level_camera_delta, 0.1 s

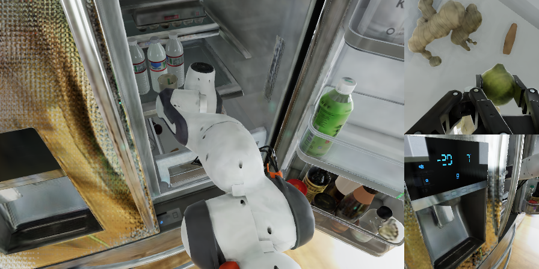R -46 762 656, -15 99 4, -76 -14 63, 38. Camera 817, 1 74 67, 100 -1 0

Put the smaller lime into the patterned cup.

R506418477521468502462
